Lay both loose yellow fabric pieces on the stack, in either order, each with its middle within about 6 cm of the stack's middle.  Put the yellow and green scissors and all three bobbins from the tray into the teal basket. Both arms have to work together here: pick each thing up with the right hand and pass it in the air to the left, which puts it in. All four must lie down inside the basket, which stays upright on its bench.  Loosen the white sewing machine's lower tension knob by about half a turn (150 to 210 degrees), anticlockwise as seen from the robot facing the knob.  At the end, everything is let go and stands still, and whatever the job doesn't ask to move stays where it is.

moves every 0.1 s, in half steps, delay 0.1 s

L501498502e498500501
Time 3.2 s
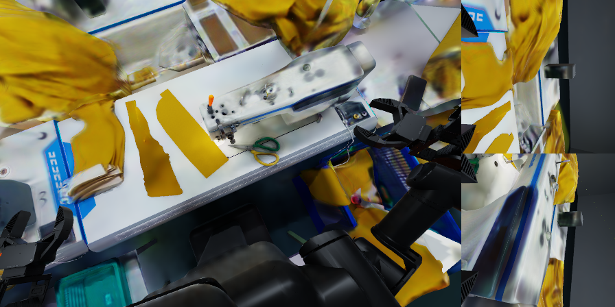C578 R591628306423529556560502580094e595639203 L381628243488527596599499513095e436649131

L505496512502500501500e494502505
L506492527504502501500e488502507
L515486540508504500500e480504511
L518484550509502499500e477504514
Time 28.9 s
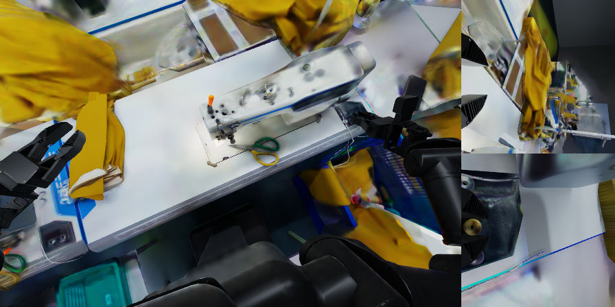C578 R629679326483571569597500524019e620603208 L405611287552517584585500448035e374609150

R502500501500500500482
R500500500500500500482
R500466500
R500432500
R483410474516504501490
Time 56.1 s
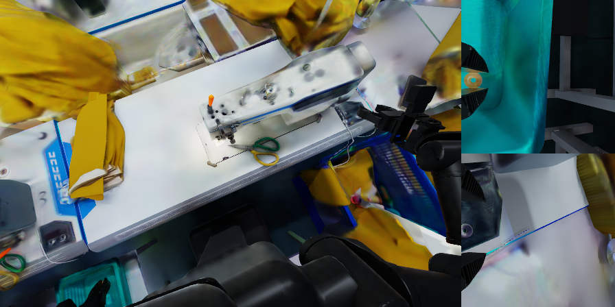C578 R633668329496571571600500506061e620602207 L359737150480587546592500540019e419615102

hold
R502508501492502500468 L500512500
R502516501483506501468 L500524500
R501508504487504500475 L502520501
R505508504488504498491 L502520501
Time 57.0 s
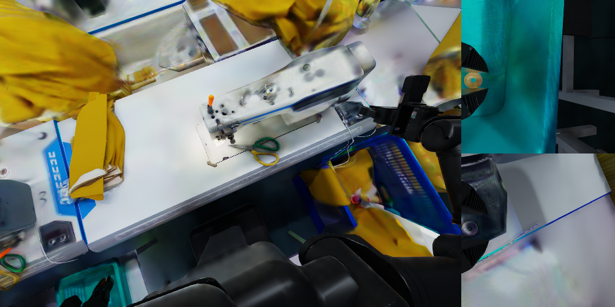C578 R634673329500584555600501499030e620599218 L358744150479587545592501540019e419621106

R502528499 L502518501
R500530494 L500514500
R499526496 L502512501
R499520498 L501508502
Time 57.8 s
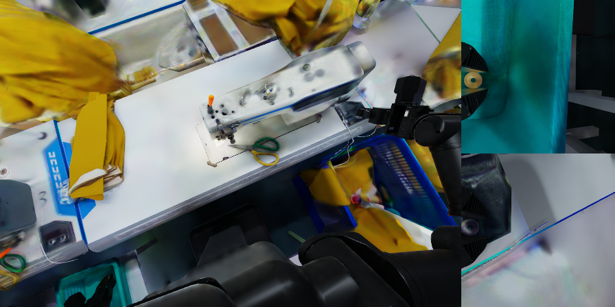C578 R634678330501584554600500498019e620599222 L358748150480587546592500540029e419625108

R500508494498500499482 L500500500500500500507
R500508494498500499482
R499506496498500499482
R499506496
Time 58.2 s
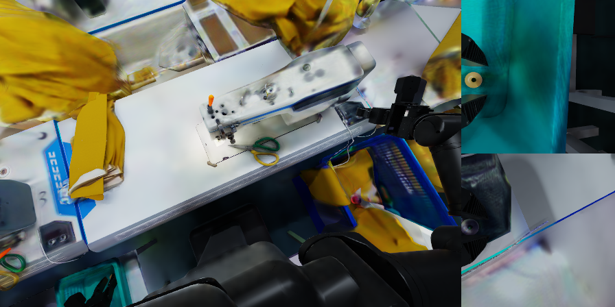C578 R634678330501584554600500498019e620599221 L358748150480587545591500540035e419622106

R499506496
R499476496 L500454500
R499446496 L500408500
R472424483515496500490 L496384499
R443424462527494502490 L499386498
R430432443527492502490 L517394486508510500500
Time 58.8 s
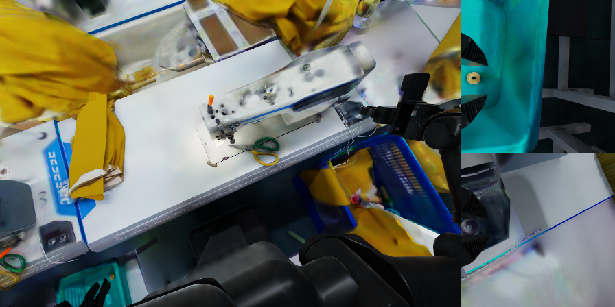C578 R629668324500581559600501499019e620601211 L359728150480587546591500541035e421608099

R425424450527492500490 L537402476515518500500
R425424450529492501490 L546412458515518498500
R426426448529490501490 L542410465517518499500
R429428447527492500490 L542410465517518499500
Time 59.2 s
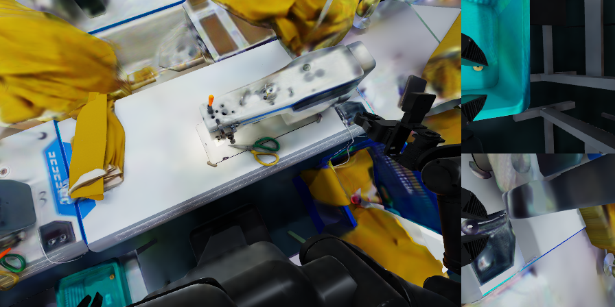C578 R613654313495568573600502506019e614606188 L367708146488580559596494527035e427594093

R429428447527492500490 L542410465517518499500
R429428445527492500490 L540410464515516498500
R429428445527492500490 L538410464515516498500
R429430445527492500490 L540410466517518499500
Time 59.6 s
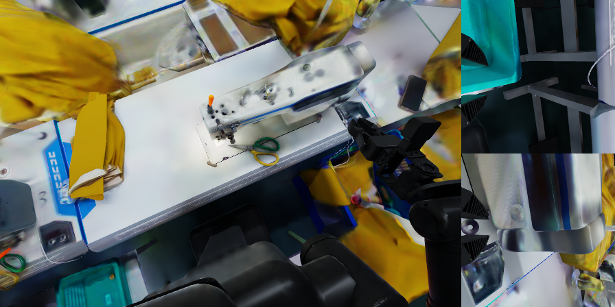C578 R600642303490555583599501511019e604609170 L376692141497572569598490514035e434586091

R429430445527492500490 L540412464517516499500
R458458466515496500490 L522450475508508500500
R486488490e491482483 L502486488
R502496501e506482495
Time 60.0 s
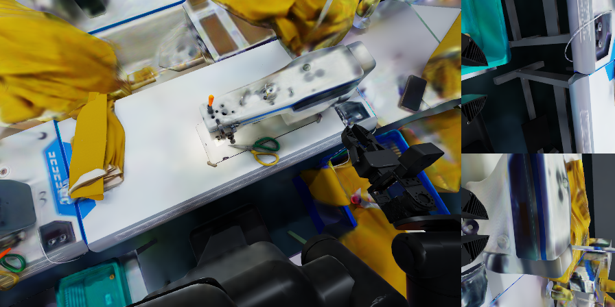C578 R589632295486542590599500515019e591609156 L382679136504566575599488505035e439581091

R502500501
hold
hold
hold
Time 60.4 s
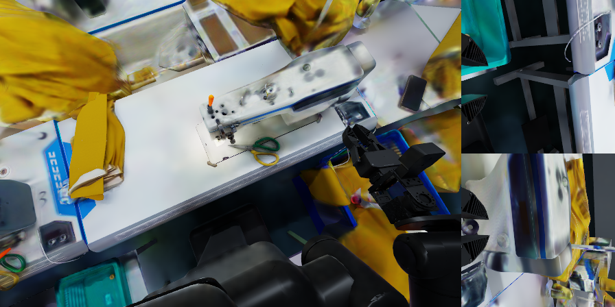C578 R589632295486543589599500515019e592607156 L382679136504566575599489504035e439581091

hold
R485500502501496502490e502500501
R446504506498486512490e515496511
R391510508494474525490e534490525
R343512500489462536490e547486537
R307512481482454545490e556482549
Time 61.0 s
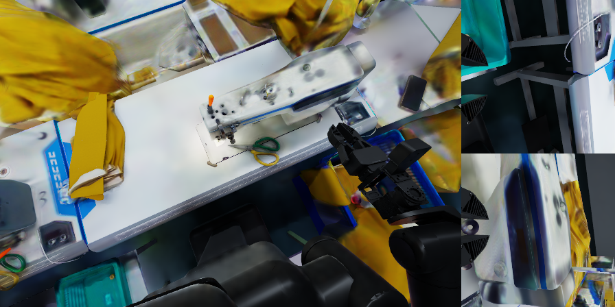C578 R569633296464542584593518531019e598606162 L382678136504566575599489504035e439581091

R288506456476450551490e563478561
R284498427468448557490e564474570
R294490401458448560490e561474580
R315480380453450559490e556474584
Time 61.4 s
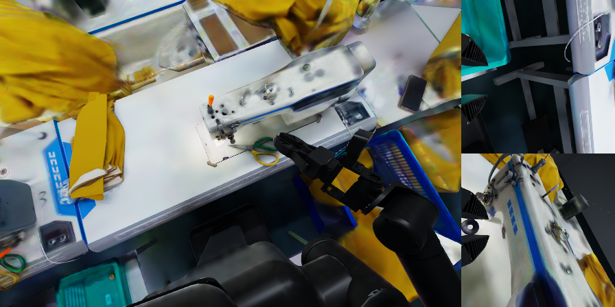C578 R525632282422532553560561551019e610601175 L382678136504566575599489504035e439581091

R341472370446454554490e549474586
R372466371441460549490e540476588
R402464382442466541490e531480583
R427468396444472531490e521482574
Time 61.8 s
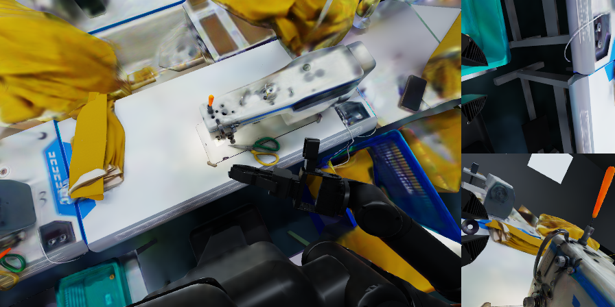C578 R497625256402514517518594530019e618596192 L382678136504566575599489504035e439581091

R448474417453478523490e515486561
R466480439464486516490e509490545
R481488465478492510490e504494526
R494494486491496503490e503498511
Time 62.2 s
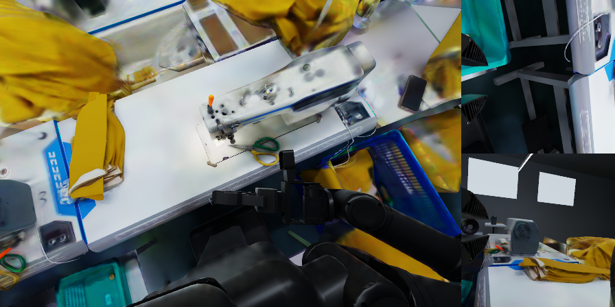C578 R489620243400503504504600505019e621594202 L382678136504566575599489504035e439581091

hold
hold
hold
hold
